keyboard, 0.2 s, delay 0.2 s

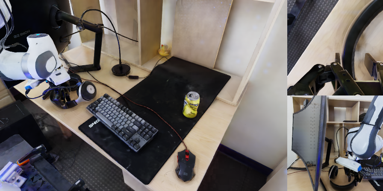R -387 601 640, 0 100 1, 1 -1 100, 46. Camera 638, -1 66 75, 100 2 0

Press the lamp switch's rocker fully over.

> d30 r25 s6 i2 e1 j2
